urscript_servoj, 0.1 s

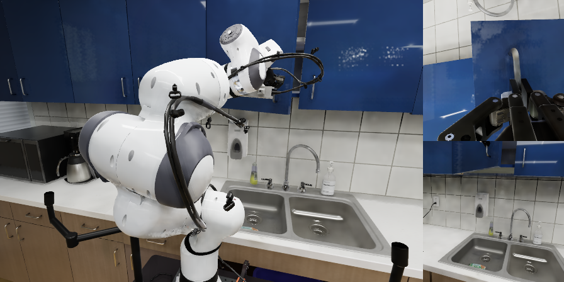R joints -5 -59 -13 -142 -27 147 16, 395 -177 857, 84 -34 -43, 39 92 2, 8. Camera -513 -185 878, 93 27 -25, 27 -96 0
servoj([-0.0839, -1.0321, -0.2233, -2.4761, -0.4690, 2.5570, 0.2871])
rq_move(231)

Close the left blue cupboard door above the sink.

servoj([0.0881, -0.7361, -0.4099, -2.2756, -0.4384, 2.6701, 0.1486])
rq_move(254)
